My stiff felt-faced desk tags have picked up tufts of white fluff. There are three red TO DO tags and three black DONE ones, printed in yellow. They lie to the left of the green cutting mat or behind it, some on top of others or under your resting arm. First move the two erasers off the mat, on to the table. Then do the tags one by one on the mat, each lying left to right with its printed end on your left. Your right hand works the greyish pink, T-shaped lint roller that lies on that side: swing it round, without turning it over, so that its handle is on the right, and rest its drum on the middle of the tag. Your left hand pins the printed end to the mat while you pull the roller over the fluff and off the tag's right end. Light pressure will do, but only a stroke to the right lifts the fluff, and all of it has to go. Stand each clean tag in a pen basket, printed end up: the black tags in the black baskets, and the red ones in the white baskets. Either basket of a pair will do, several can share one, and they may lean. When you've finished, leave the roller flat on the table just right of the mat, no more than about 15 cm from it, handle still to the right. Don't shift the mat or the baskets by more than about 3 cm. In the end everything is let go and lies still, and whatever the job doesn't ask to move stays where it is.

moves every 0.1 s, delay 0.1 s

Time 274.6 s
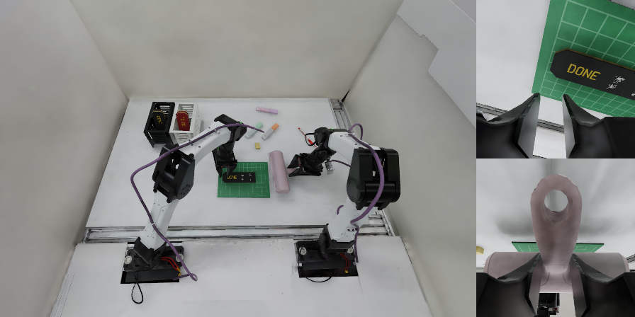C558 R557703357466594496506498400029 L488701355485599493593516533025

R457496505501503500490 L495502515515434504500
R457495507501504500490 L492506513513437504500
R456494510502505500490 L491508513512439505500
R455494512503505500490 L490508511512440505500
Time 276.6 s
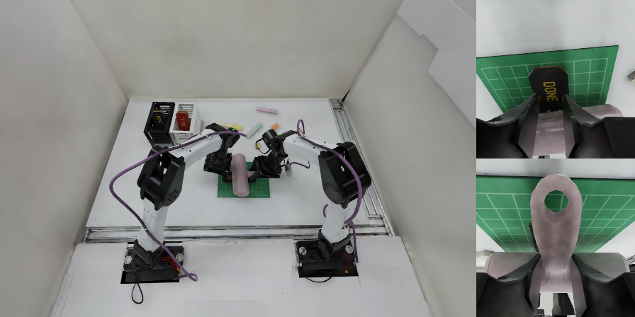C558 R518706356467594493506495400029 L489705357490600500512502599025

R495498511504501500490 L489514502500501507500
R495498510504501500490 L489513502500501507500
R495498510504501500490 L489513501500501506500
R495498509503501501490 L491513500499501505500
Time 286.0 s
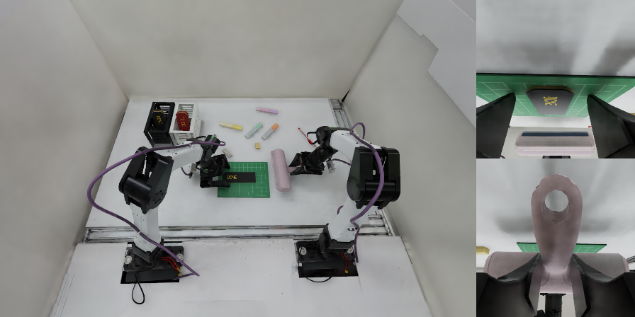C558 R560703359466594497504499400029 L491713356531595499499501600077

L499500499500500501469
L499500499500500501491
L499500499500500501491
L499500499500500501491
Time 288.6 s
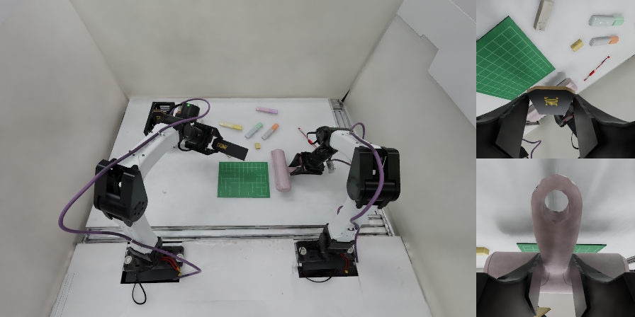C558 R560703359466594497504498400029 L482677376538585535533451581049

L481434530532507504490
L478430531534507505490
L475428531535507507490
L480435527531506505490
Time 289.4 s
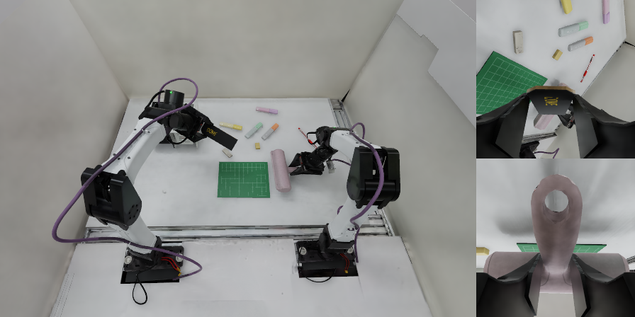C558 R560703359466594497504498400029 L472662385536576554550435558049

L481439522528503505490
L478437521529503508490
L472432524532504511490
L474435523530503509490
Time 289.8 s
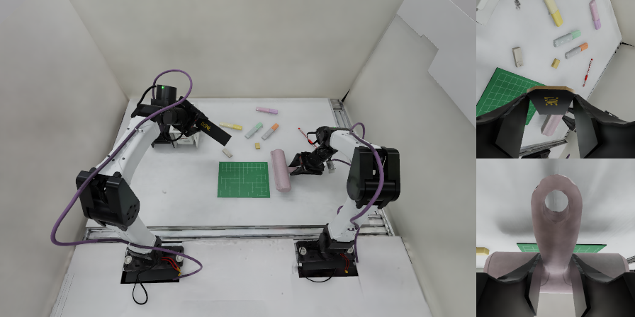C558 R560703359466594497504498400029 L467657388534572560557433548049

L479438520528502507490
R508503500500501500490 L476437520529503510490
R516506500500502500490 L470432522532504514490
R515506500 L471433522530502512490
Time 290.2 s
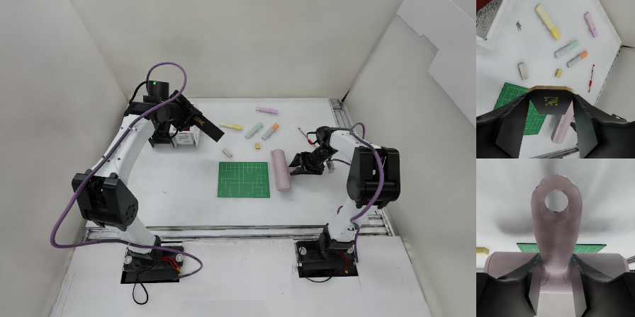C558 R560703359466594497504498400029 L462653391531568566564433539049

R513505500 L477437519527501509490
R509512500 L475438518528502512490
R507520500 L467435520530503516490
R506519499 L469437520528502514490
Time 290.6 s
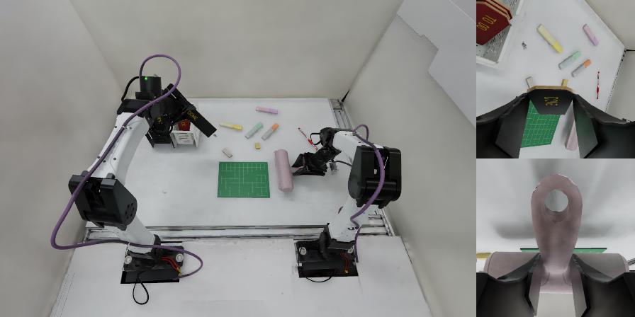C558 R564705359466594497501497400029 L456649394527564572571437530049

R505514500 L475439517526501510490
R505509503503499500490 L474441518526502513490
R505510504504499500490 L466443521527502519490
R505510502 L454443526528502524490
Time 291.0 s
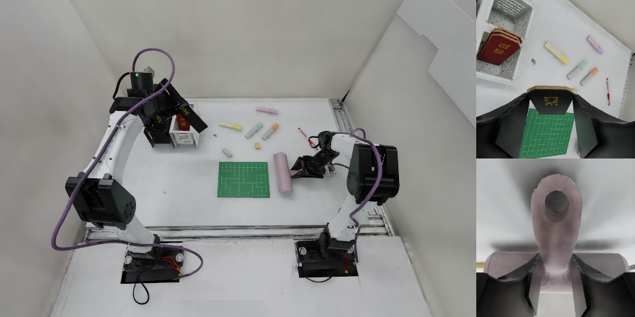C558 R564709359466594496502496400029 L450645397523561576577441523049

R505508501 L447445531529502528490
R504504501 L447457533526503530490
R504504501 L449469535522504531490
R504504501 L461472529518503525490
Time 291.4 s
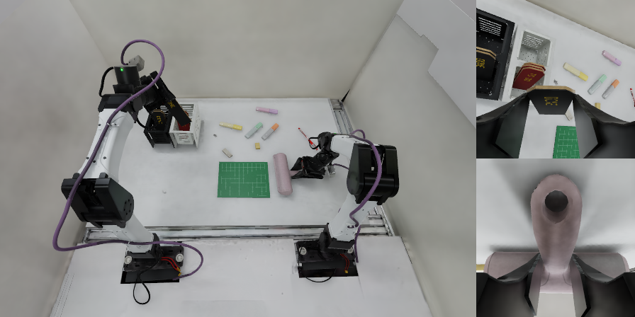C558 R564711359466594497502498400029 L436640402514554583590458512049

R504504500 L463477529516503524490
R504504500 L465477528516503523490
R504503500 L467475528516503522490
R503503500 L469478527515503519490
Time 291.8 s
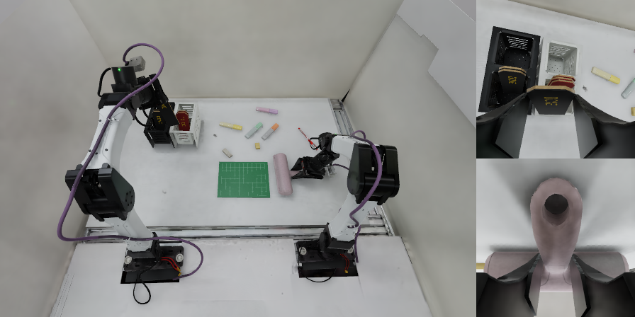C558 R564711359465594498503499400029 L428646407508556582597475507049

R503502500 L473477525514502517490
R502502500 L477475523514502515490
R502502500 L480472522514501513490
R502502500 L482468520515501510490
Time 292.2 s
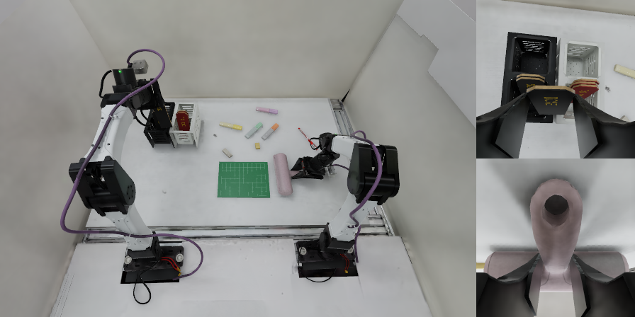C558 R564711359464593498503499400029 L424651410506558581599486503049

R502502500 L483467519515500509490
R502502500 L483470518514500508490
R502502500 L483472518514499508490
R502502500 L483475519513500508490
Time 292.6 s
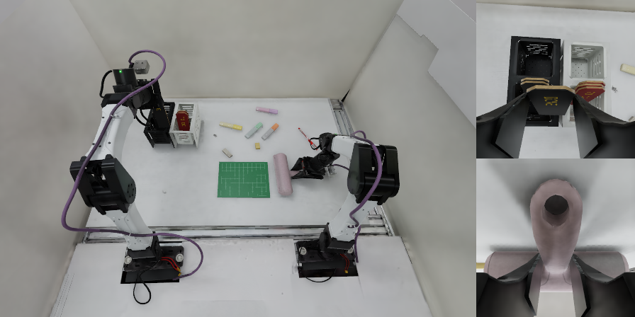C558 R564711359464593498503499400029 L422652411505558581600491500049

R502502500 L482477519512499508490
R502502500 L482479519512499508490
R502502500 L482479518512499508490
R502502500 L482478517512499508490
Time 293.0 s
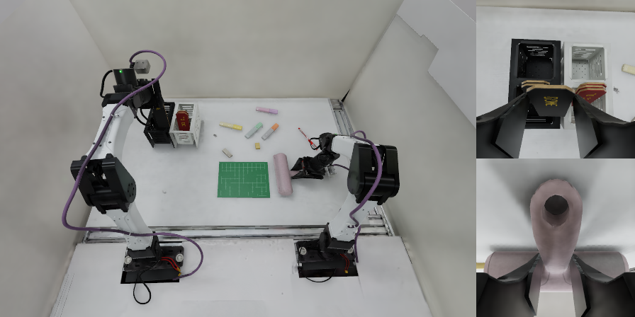C558 R564711359464593498503499400029 L422652412505558582600492499049

R502502500 L482478515511498507490
R502502500 L482478515511498507490
R502502500 L482478514511498506490
R502502500 L482478514511498506490
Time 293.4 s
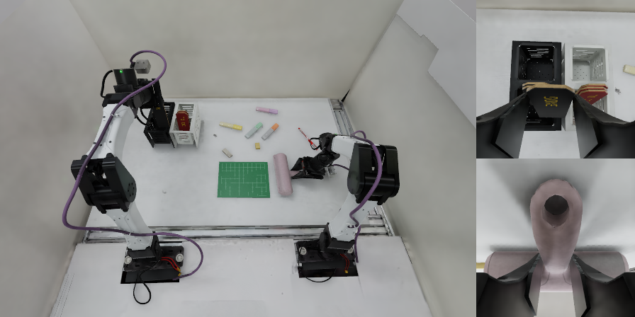C558 R564711359464593498503499400029 L422652413505557582600494498049

R502502500 L484478513510498505490
R502502500 L490478510509498504490
R502502500 L499479508508499502490
R502502500 L505481505507501500490
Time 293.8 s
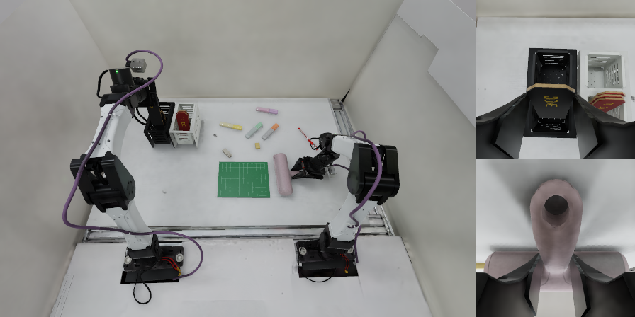C558 R564711359464593498503499400029 L416652415500554584600499501049

R502502500 L507486503504501499490
R502502500 L507490500502501498490
R502502500 L507493499
R502502500 L505498497
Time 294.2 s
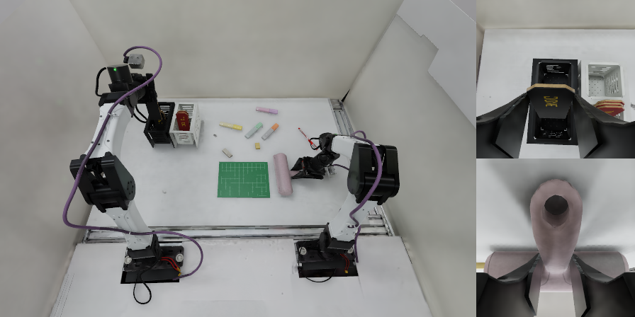C558 R564711359464593498503499400029 L416647417499549587600501501049

R502502500 L504500497
R502502500 L503501497
R502502500 L503501497
R502502500 L503501497
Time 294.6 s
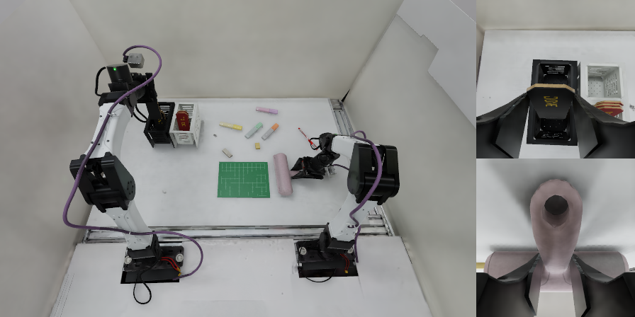C558 R564711359464593498503499400029 L416647417499549587600500501049

R502502500 L502501497
R502502500 L502500497
R502502500 L501500497
R502502500 L500500498
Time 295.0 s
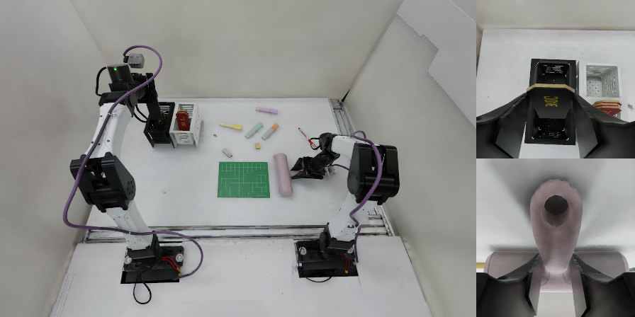C558 R564711359464593498503499400029 L416647417499550587600499502049

R502502500 L500499498
R502502500 L500498499
R502502500 L500498499
R502502500 L500498499
R502502500
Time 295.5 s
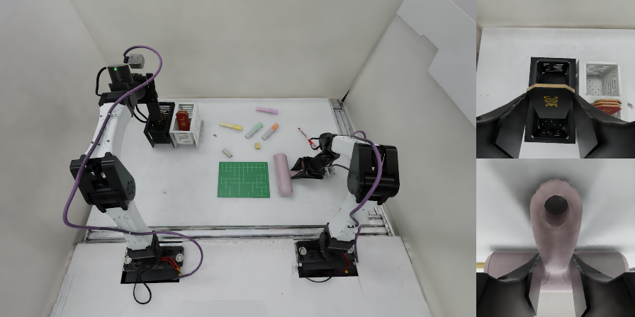C558 R564711359464593498503499400029 L416648416499550586600499502049

R502502500
R502502500
R502502500
R502502500
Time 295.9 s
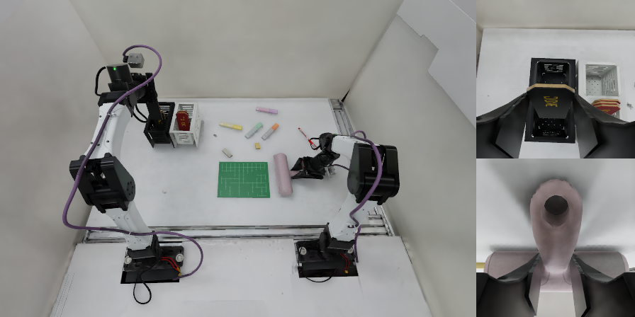C558 R564711359464593498503499400029 L416647416499550587600499501049

R502502500 L500508501
R502502500 L500513501
R502502500 L501525499
R502502500 L500532499
R502502500 L500536498
R502502500 L499533499505500501490
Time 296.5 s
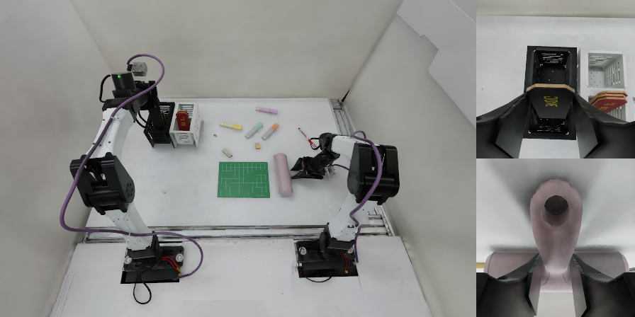C558 R564711359464593498503499400029 L417657414500554584600498501049

R502502500 L499528501506500501490
R502502500 L499512505507500501490
R502502500 L499506507508501501490
R502502500 L499504507508501501490
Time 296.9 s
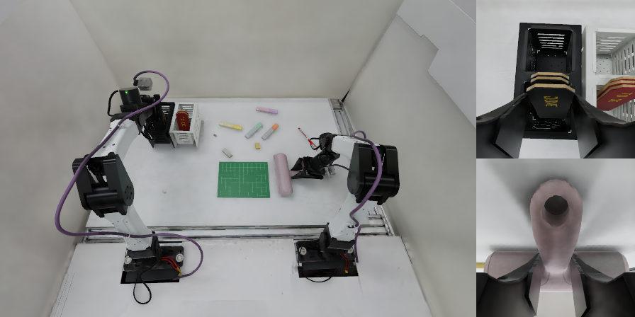C558 R564711359464593498503499400029 L417668411500555584600498501049

R502502500 L499510503506500501490
R502502500 L500512503504500501490
R502502500 L500508503504500501490
R502502500 L499505504504500501490
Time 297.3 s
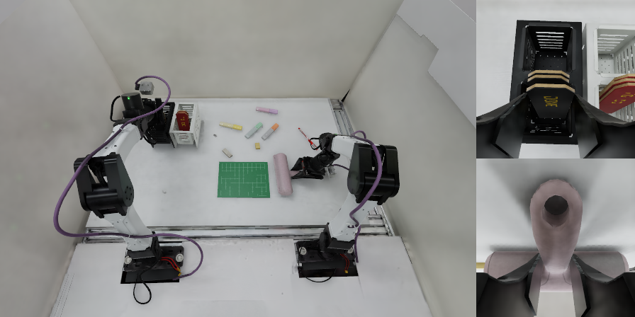C558 R564711359464593498503499400029 L417672411500552585600498501049

R502502500 L499505503503500501490
R502502500 L499507502
R502502500 L499508502
R502502500 L499508502
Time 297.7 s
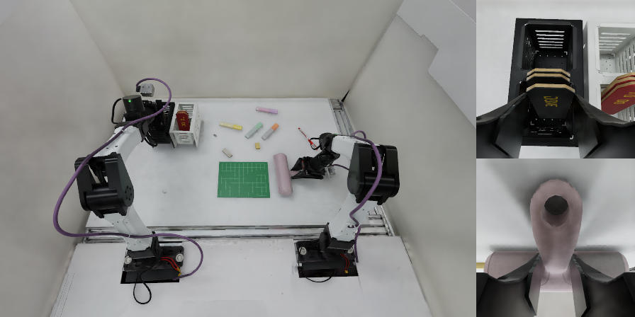C558 R564711359464593498503499400029 L417674411500551586600498501049

R502502500 L499505503
R502502500 L499503503
R502502500 L499503503
R502502500 L499503503
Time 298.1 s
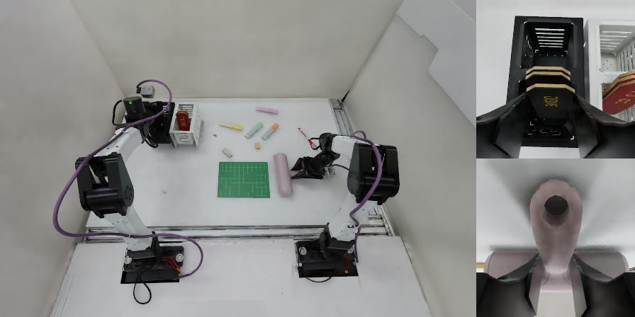C558 R564711359464593498503499400029 L417675411500551586600499501049

R502502500 L500503502
R502502500 L500503502
R502502500 L500503502
R502502500 L499503502
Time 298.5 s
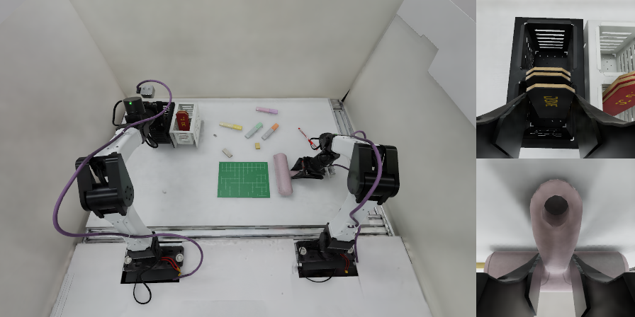C558 R564711359464593498503499400029 L417675411500550587600499501049

R502502500 L499503502
R502502500 L499504501
R502502500 L500504500
R502502500 L500505500
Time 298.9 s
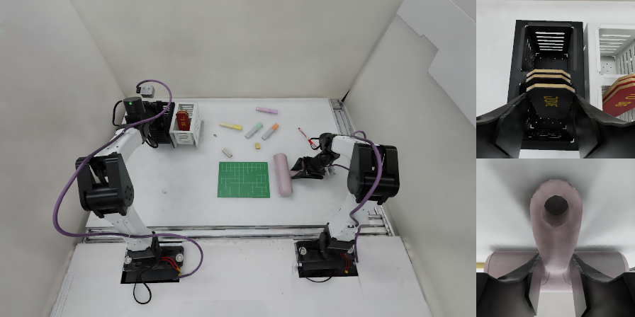C558 R564711359464593498503499400029 L417674412500549587600499501049

R502502500 L500505500
R502502500 L499505500
R502502500500500498537 L499505500499500500518
R502502500500500498537 L499505500499500500518
R502502500500500498535 L500505500499500500516
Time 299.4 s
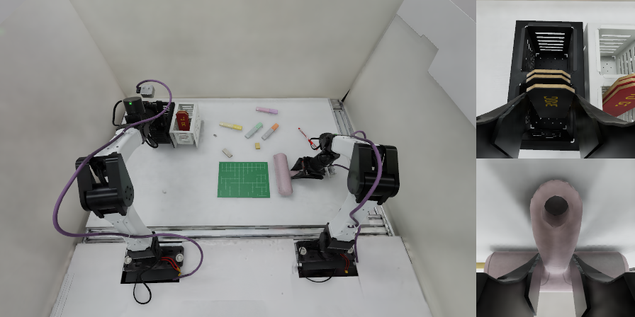C558 R565712359465594498502499400046 L417674412500549587600499500058

R497495499 L500505500
R494491499 L500505499
R493491499500500503500 L500503499
R494492499
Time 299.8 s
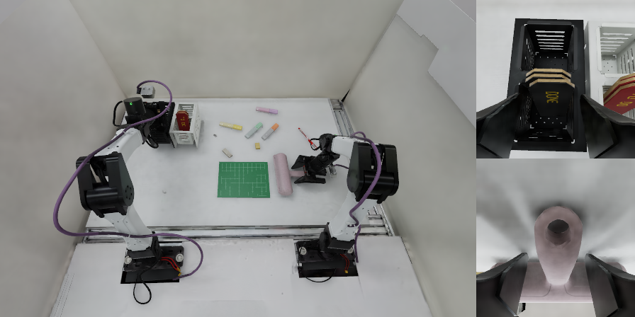C558 R566714359468595498502499400065 L417675412500549587600499500066

R495492499
R495492499
R496492500 L500491491500500500522
R496493501 L500484482500500500522
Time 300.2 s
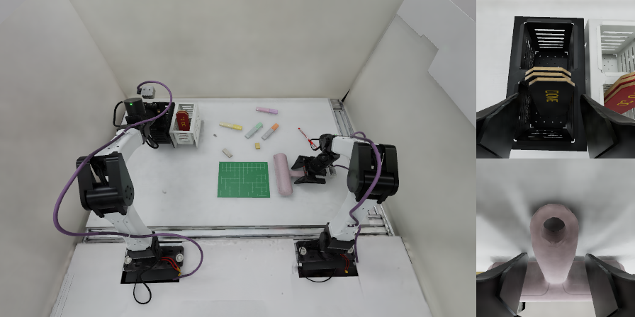C558 R566713359468595497502498400065 L417676411500550587600499500066

R499489502 L500475470500500500516
R501486503 L501463461
R504482503 L500452456503500500500
R504485504 L499461467503500500500
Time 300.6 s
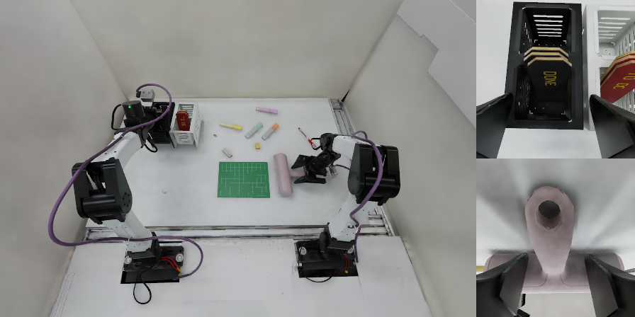C558 R565711358466594497502497400065 L418675406500552585600499500088

R508477503 L498471465
R511470502 L497482462
R513465503 L497487457497499499500
R516462502 L496481456
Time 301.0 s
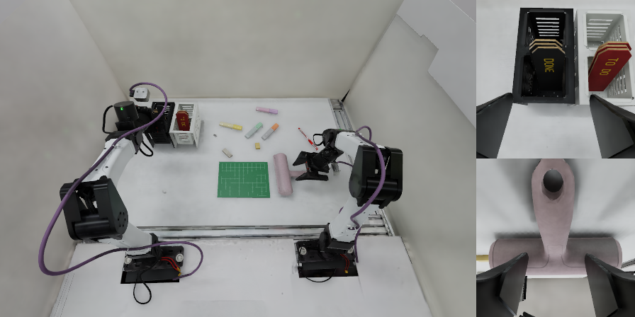C558 R566705359466594497502498400065 L419665397501548588600499500088

R515466499 L497478461
R514471496 L497483466
R511481496 L497492475
R510484496 L497496480
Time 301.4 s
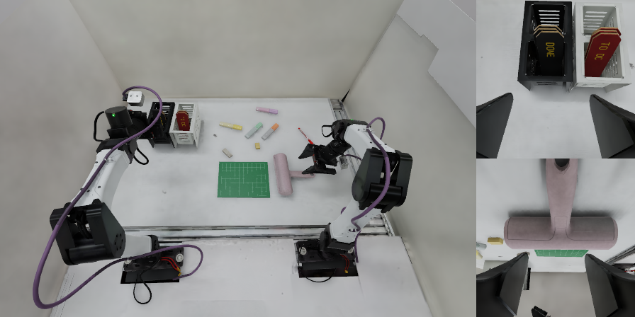C558 R570693360466594499501500400065 L419659386500547588600499500088

R510486497 L497498483
R510486500 L497497483
R510487501 L497494483
R509489501 L497492485
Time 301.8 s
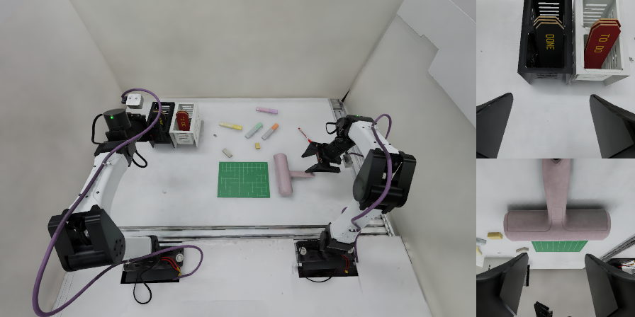C558 R572689359465594498501498400065 L419659383500549587600499500088

R509490501 L497493488
R509490501 L497495490
R509491502 L497497491
R509492501 L497497492
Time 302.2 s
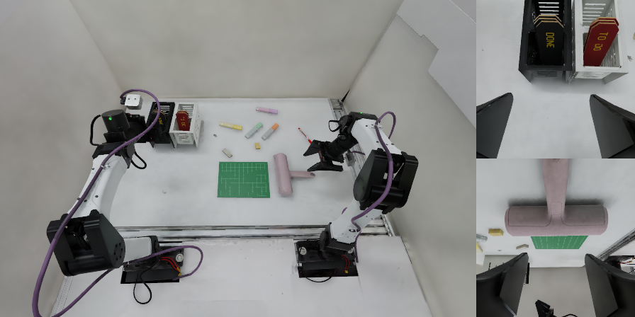C558 R573686359465594497502498400065 L419658381500549587600499500088

R508494502 L497496493
R507497502 L499497496
R506498502 L500499498
R505499503
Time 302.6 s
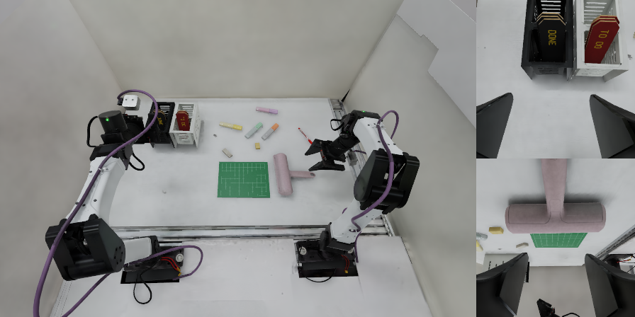C558 R574685359465594497502497400065 L418657379500549587600499501088

R505499503
R506499503
R505500503
R504501502
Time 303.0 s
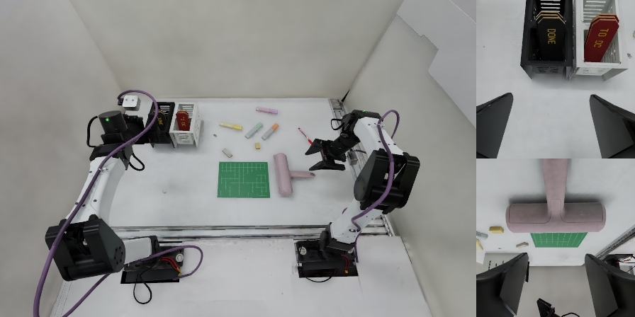C558 R574684359465594497502498400065 L418657379500549587600498500088

R502501501
R502502500
R502502501
R502502500
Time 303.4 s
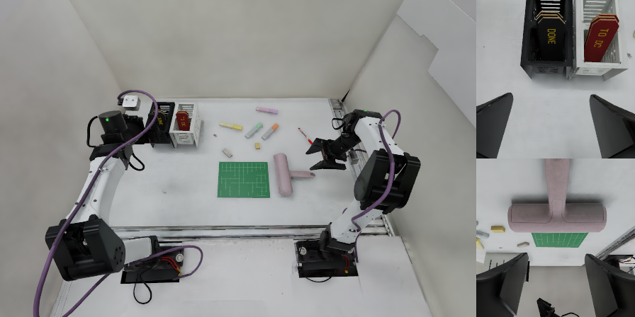C558 R574684360465594498502499400065 L418657379500549587600498500088

R501502500
hold
hold
hold
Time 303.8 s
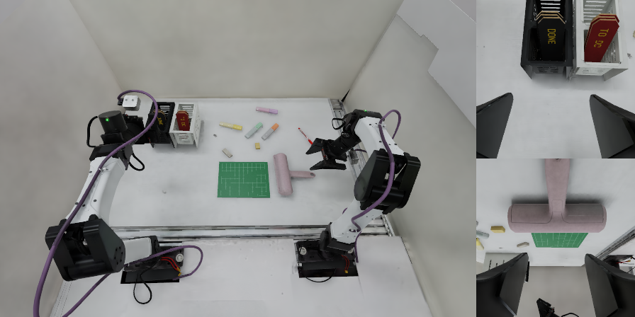C558 R575684360465594498502499400065 L418657379500549587600498500088

hold
hold
hold
hold
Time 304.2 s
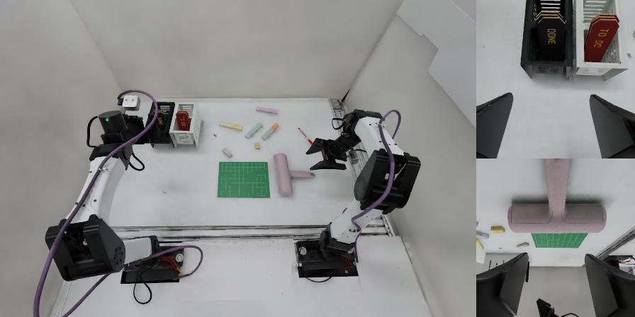C558 R575684360466594498502499400065 L418657379500549587600498500088

hold
hold
hold
hold
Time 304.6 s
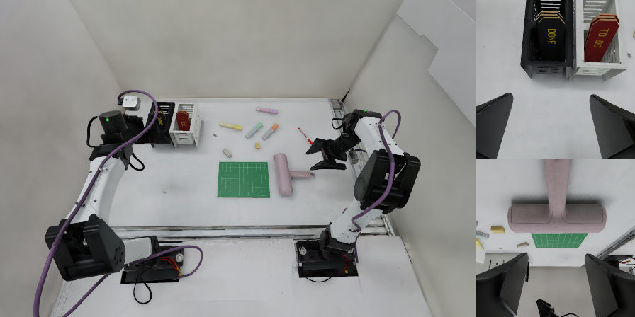C558 R575684360466594498502499400065 L418657379500549587600498500088

done
